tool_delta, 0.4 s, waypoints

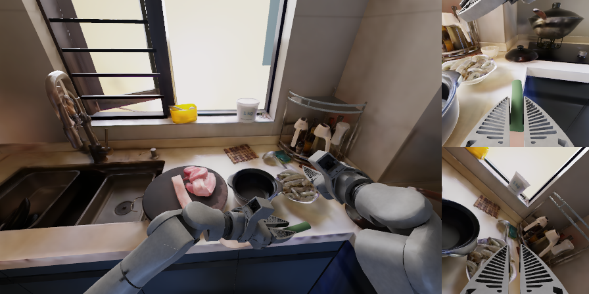R 305 379 471, 4 42 91, 72 -64 26, 20. L 222 532 338, 85 47 25, 29 -1 -96, 26. Base. Camera 580, 1 54 84, 100 -1 0

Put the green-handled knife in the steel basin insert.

R500500500500500500499 L512500494500500500491 B500500500
